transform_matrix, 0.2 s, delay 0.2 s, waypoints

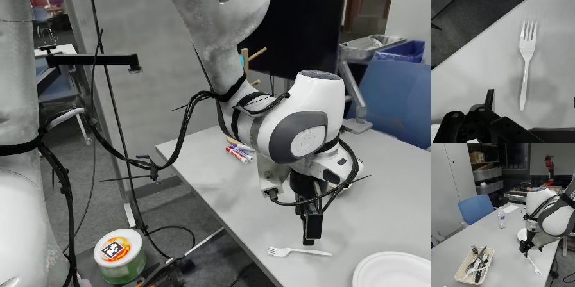R 481 -9 81, -1 0 -100, 59 81 -1, 89. Camera 88 -323 579, 44 75 -49, 84 -54 -7
matrix: -0.808 0.590 -0.009 0.481 0.590 0.808 -0.004 -0.009 0.005 -0.008 -1.000 0.081; gripper: 0.089

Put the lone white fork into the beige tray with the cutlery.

matrix: -0.795 0.606 0.000 0.484 0.606 0.795 0.003 -0.011 0.002 0.003 -1.000 0.083
